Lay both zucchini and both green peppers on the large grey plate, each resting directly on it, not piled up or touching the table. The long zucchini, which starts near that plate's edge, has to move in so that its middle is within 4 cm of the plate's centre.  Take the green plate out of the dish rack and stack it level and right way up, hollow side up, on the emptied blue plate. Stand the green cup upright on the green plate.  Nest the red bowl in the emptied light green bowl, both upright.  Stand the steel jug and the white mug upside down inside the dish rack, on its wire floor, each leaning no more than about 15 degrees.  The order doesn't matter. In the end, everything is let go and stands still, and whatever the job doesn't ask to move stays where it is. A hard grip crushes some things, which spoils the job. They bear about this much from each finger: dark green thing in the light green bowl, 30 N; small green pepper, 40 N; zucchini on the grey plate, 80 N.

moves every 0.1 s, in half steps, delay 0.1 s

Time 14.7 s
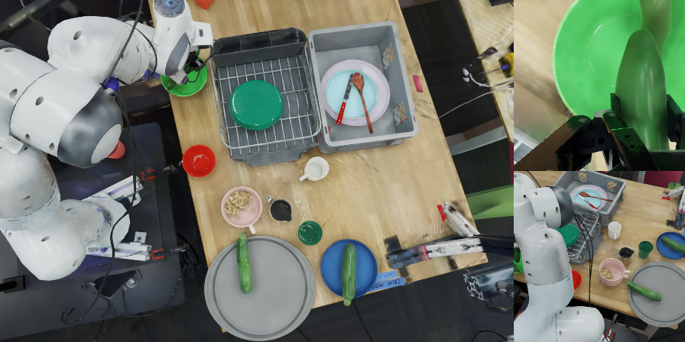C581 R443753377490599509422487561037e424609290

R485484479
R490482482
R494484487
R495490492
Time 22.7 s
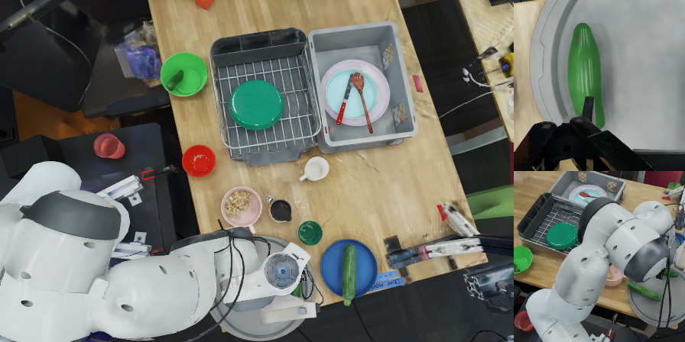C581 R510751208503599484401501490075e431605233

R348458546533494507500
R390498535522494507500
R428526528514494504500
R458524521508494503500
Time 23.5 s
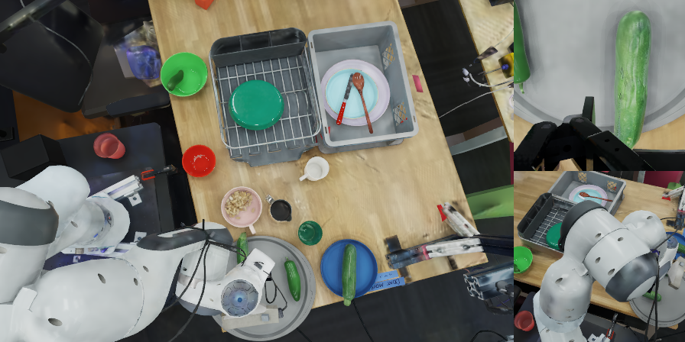C581 R491750213500600498401499488075e419597233

R489500510
R490500508
R494498506
R496498502
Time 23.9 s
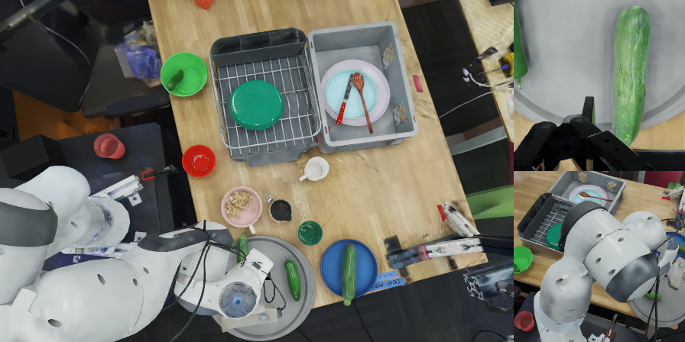C581 R490751214500600500401500487075e419597233

R497496501
R498496499
R498496499
R498496499
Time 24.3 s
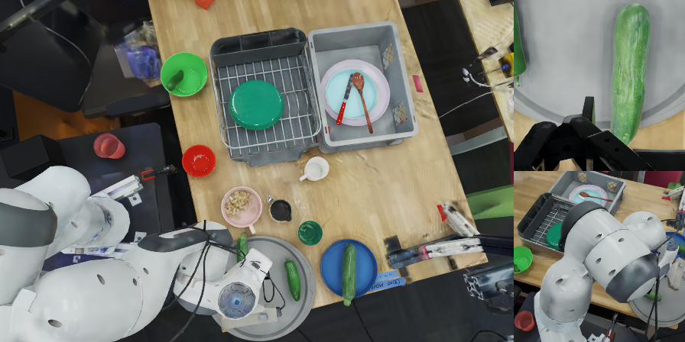C581 R490751214500600501401500487075e419597233

R500496500
hold
hold
hold
hold
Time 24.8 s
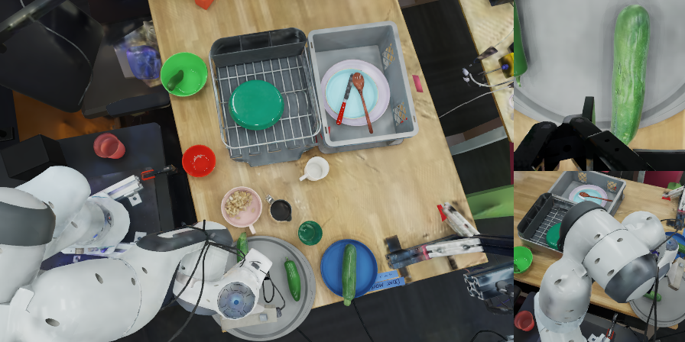C581 R490750214500600500401500487075e419597233

hold
R497524508
R496546514
R494580520
R495606523
R498618518
R502620511
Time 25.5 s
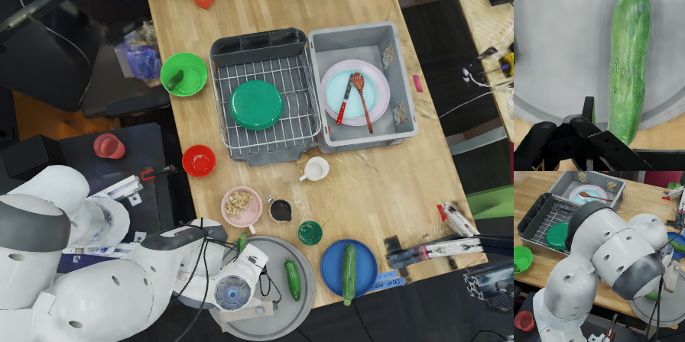C581 R488760218501600501401501486075e425601231

R508598503
R515578495
R518558490
R518544490
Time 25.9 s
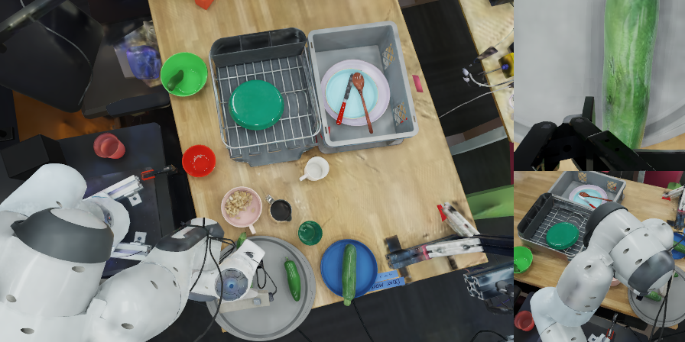C581 R487771219500600502401501486075e433607228

R515534491
R514526492
R513522491
R513520491
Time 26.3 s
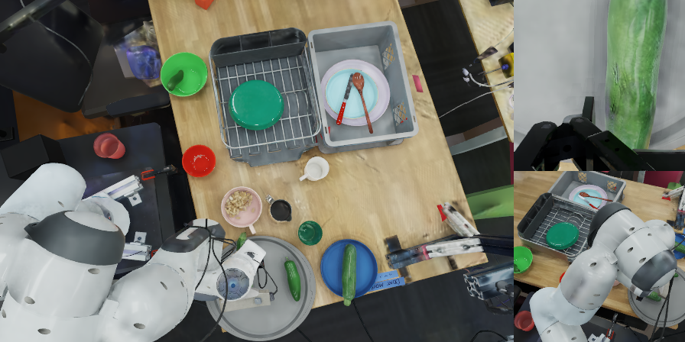C581 R487772219500600502401501486075e436610227

R511518493494500501460
R511518493496500502460
R509518496497502501460
R507514497499502502460
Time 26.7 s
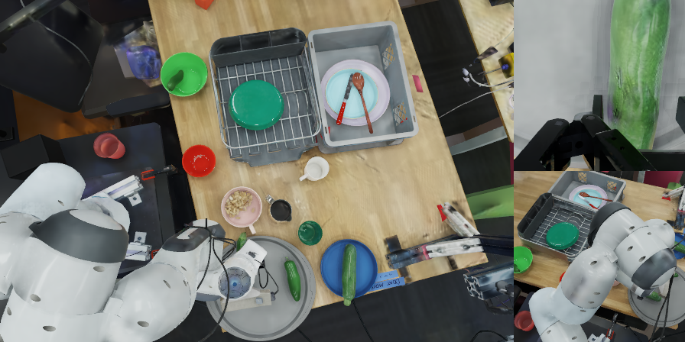C581 R488774218500600500401500486053e437610227

R505508496500500500460
R501502498500500500460
R499502497500500500461
R499502497500500500461
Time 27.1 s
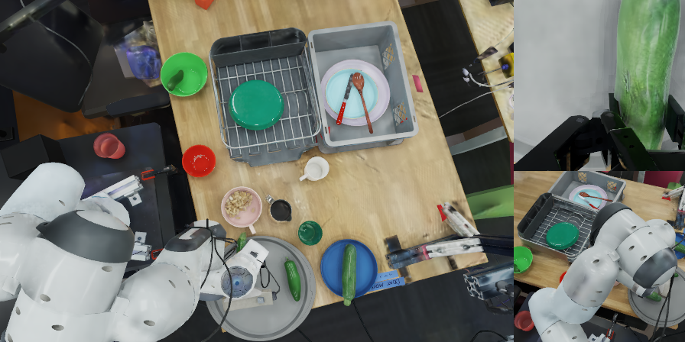C581 R489775218500600500401500487039e438611227

R499502497500500500461
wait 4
R499470497
R498438499
R498414499
R494396501
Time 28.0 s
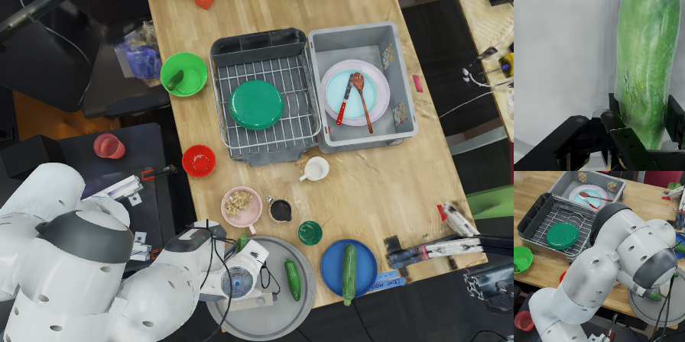C581 R490773218501600500401501487039e437610227

R489408502
R481430507
R474452512
R471468515
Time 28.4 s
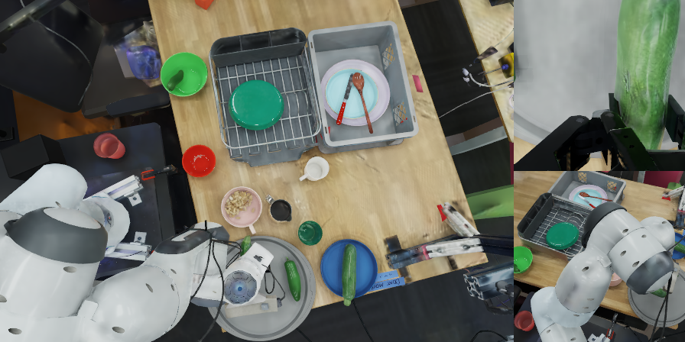C581 R492764216502600499401501488039e431605228

R473472516
R475472513
R482472510
R491474504
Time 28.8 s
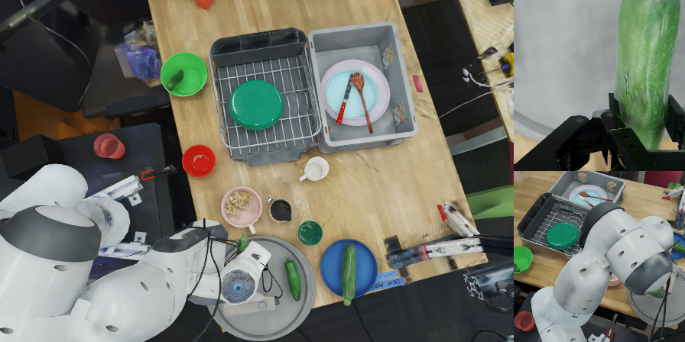C581 R490764218500600500401500487039e429604229

R497480498
R499490497
hold
R503504499
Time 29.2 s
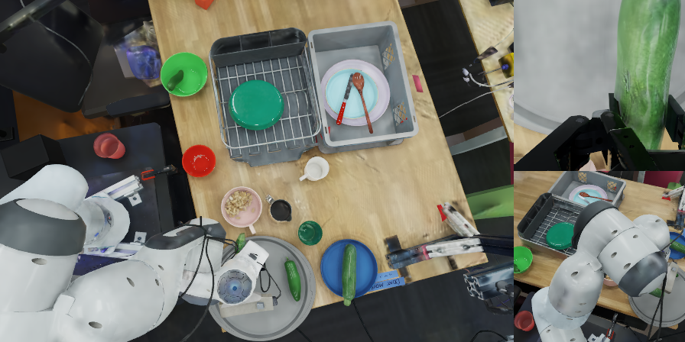C581 R488760218500600500401500487039e426602230

R504506500
R504506500
R504506500
R504506500
R504506500
R504506500
R504506500
R506504499
R507504500
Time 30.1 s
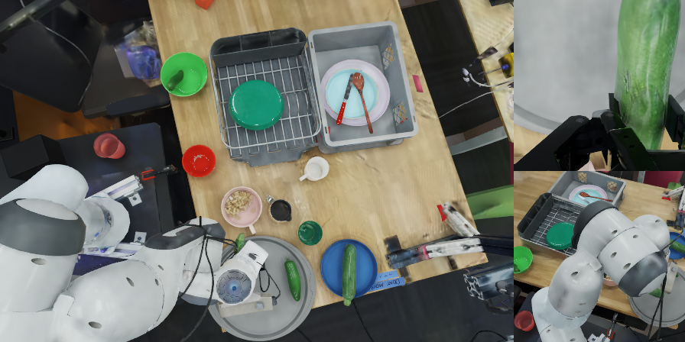C581 R488761218499600500401499487039e426602230

R508502498
R507502497
R506500499
hold
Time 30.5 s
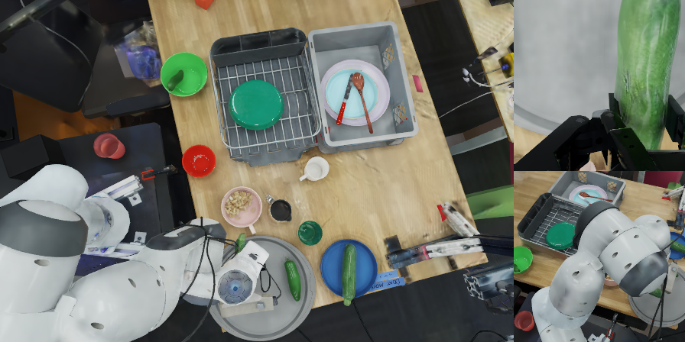C581 R489761218500600500401500487039e427602230

R515500476497500501490
R529500454496500500490
R549512420493500500490
R560526394490498501490
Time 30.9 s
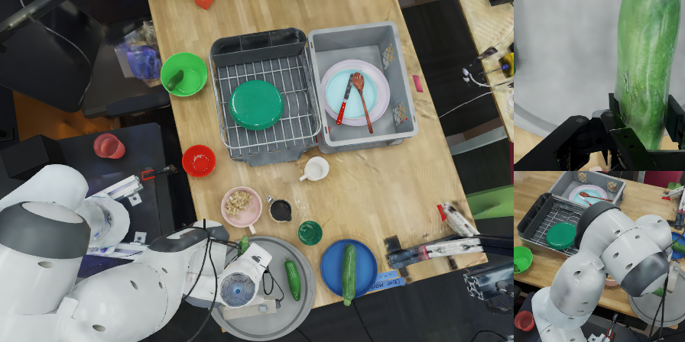C581 R492761215501600499401501488039e428603229

R553552401489498502490
R541574420491496504490
R524576454494496506490
R517570477495496504490
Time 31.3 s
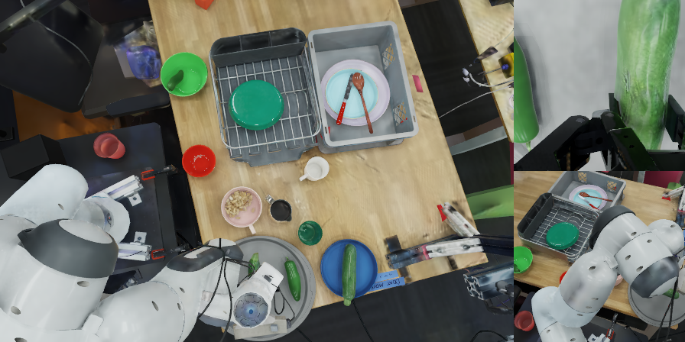C581 R499768201501600496401500489039e434610224

R514550490496496500490
R510534492496496500490
R507518493494496498490
R505506492494496498490
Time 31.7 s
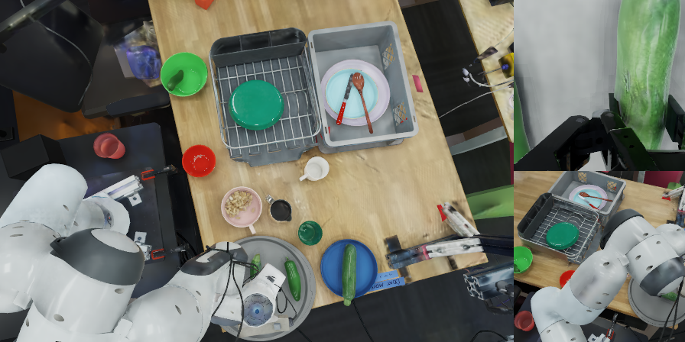C581 R500774201500600497401499488039e439615221

R505500492494498498490
R505500492494498498490
R503500492
R503502492
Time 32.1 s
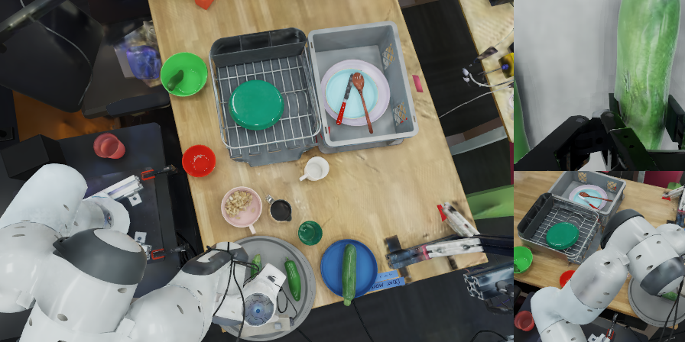C581 R500774200500600496401499487039e440616221

R500502496497500498519
R501502498498502499519
R498502499498502499519
R497502501500500500512
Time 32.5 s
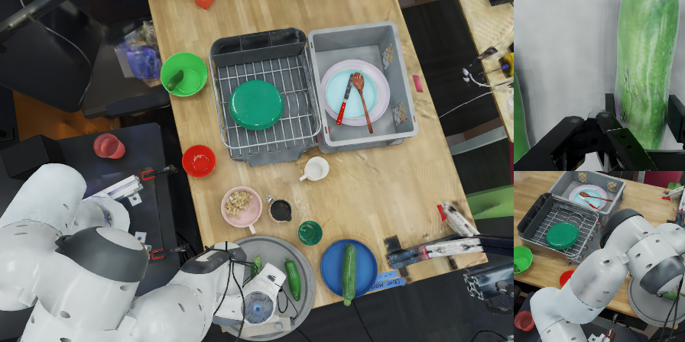C581 R501774199501600494401500487054e440616222

hold
R498502503
hold
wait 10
R503470499
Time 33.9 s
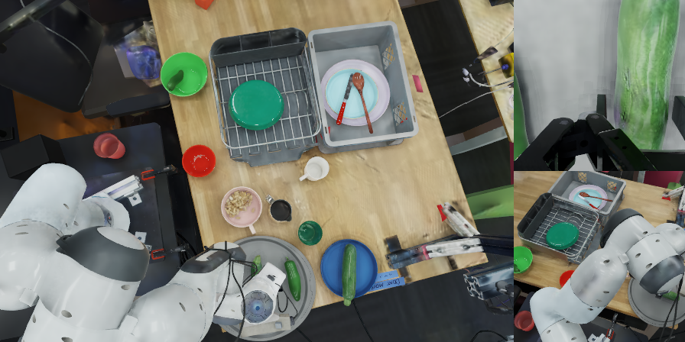C581 R501775200501600494401500486057e440616222

R507440500
R539408501502506501518
R567386502501510503518
R609386508502516504516
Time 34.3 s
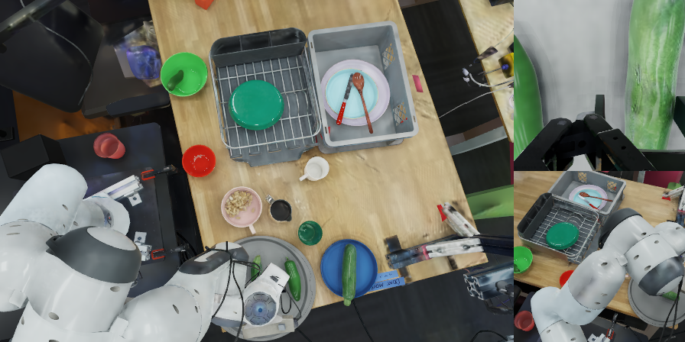C581 R506767200502600494401501488069e438613223

R641400513505520503506
R661418519507522504500
R671434521507524504500
R679448524507524504500
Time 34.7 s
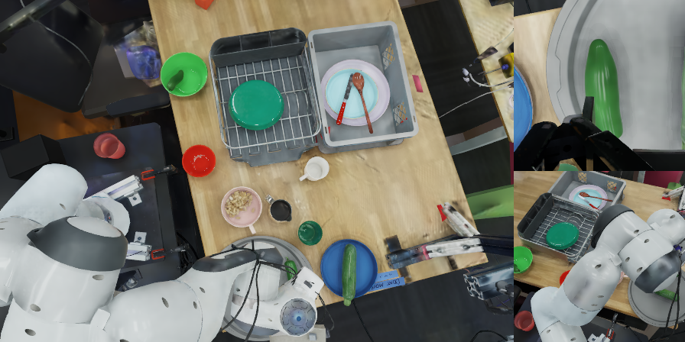C581 R528751201502600495400502496075e438613226

R685458525510526504500
R688466525510526504500
R692468522510526504500
R670492520510522504500
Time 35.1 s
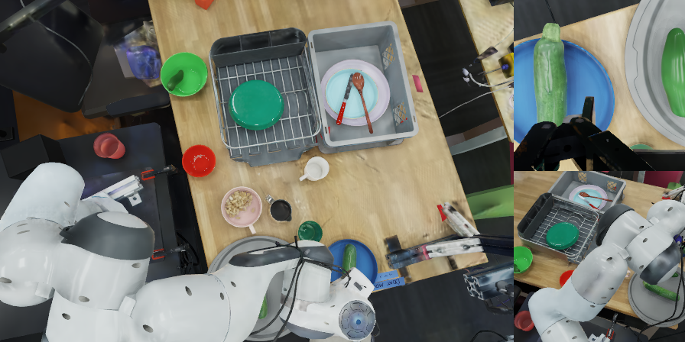C581 R553742203501600496400502507075e447622227

R647516518508518503500
R602546515507514504500
R568564512505510503500
R541550510505506503500
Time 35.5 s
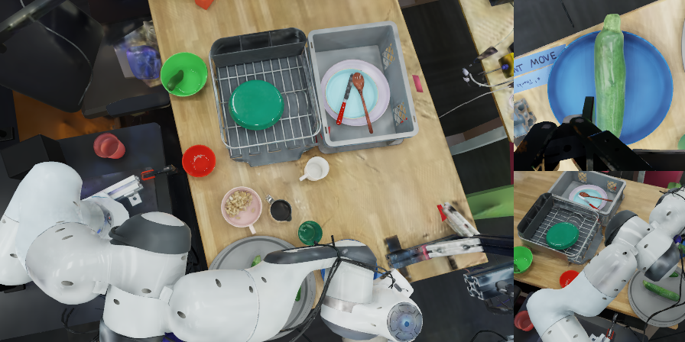C581 R569745204501600499401501514075e456636227

R525528509
R517506511
R513494513
R509490515
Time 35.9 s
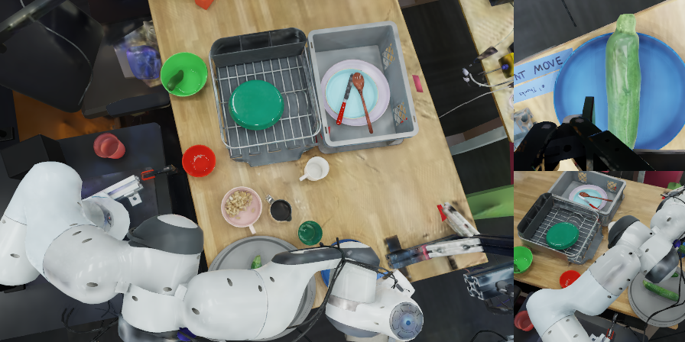C581 R571749204501600499401501515075e459643226

R508494517
R506498513
R504502509
R501504503
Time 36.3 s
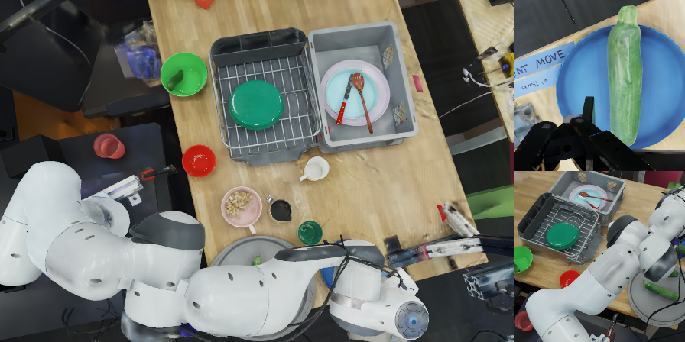C581 R572748206500600500401500515075e460644228

R499504497
R499500494
R498498496
hold
